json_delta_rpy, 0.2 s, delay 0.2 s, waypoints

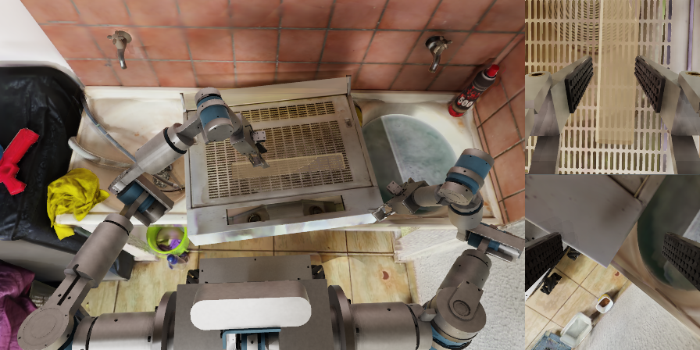R 341 -400 172, 28 4 -96, 62 -77 15, 92. L 483 -41 205, 5 -36 -93, -99 -12 -1, 43. Camera 33 -8 1133, 39 -3 -92, -4 -100 1

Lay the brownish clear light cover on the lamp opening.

{"right": {"position": {"x": -0.1, "y": -4.3, "z": -0.2}, "rotation": {"roll": -0.1, "pitch": 0.0, "yaw": -0.1}}, "left": {"position": {"x": -8.1, "y": -10.0, "z": 1.8}, "rotation": {"roll": 0.0, "pitch": 0.1, "yaw": -2.5}, "grip": 0.49}}
